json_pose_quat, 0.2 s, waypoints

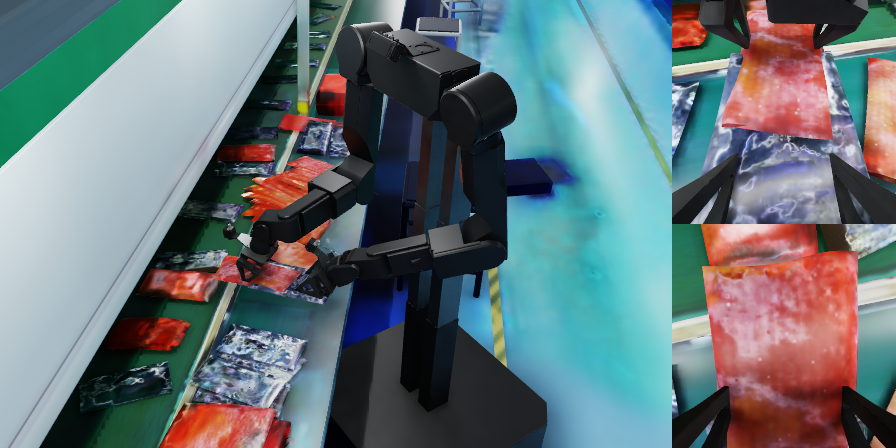R 467 -204 80, 21 -24 -95, -79 -62 -1, 78. L 372 -89 81, 51 -65 -56, -79 -62 0, 68. Base. Camera 1058 1139 1225, -44 -70 -56, -84 54 0
{"right": {"position": [0.467, -0.204, 0.080], "rotation": [0.065, 0.887, -0.433, 0.148], "gripper": 0.078}, "left": {"position": [0.372, -0.089, 0.081], "rotation": [0.203, 0.794, -0.387, 0.423], "gripper": 0.068}, "base": [0.000, 0.000, 0.000]}

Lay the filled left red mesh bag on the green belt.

{"right": {"gripper": 0.036}, "left": {"position": [0.379, -0.098, 0.081], "rotation": [0.205, 0.792, -0.389, 0.423], "gripper": 0.081}}
